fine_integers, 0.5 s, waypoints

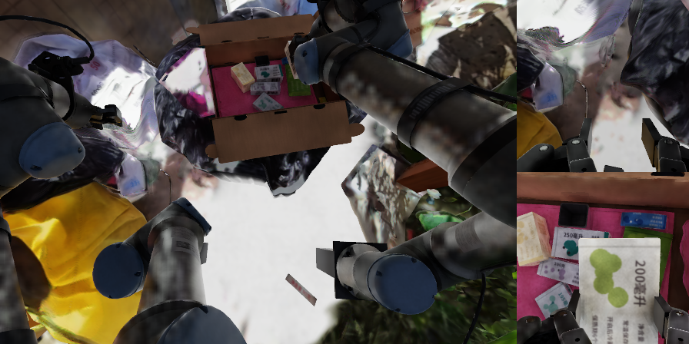R 608 -108 614, 20 33 -92, 33 -91 -25, 61. L 351 400 659, 26 5 -97, 20 -98 0, 46. Camera 83 -10 1201, 27 3 -96, 4 -100 -2
60849,-10761,61366,-27865,-4355,-3582,6129,35119,40047,65933,-30773,-3135,-4079,4576

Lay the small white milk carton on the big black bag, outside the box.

68393,-29835,61616,-26499,-3367,-4634,6125,35118,40045,65930,-30772,-3138,-4077,4603
